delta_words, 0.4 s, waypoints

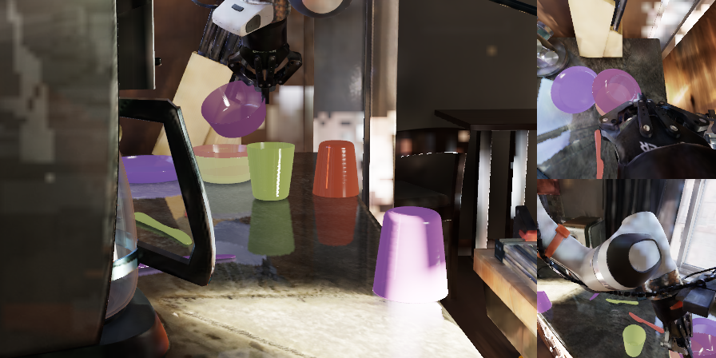R -6 121 1405, 0 84 54, 100 -2 2, 2. Camera 271, 0 19 98, 100 0 0

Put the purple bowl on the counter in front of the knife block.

R right 28 up 17 away 10 tipnear 3 cw 22 tipleft 3 close 2
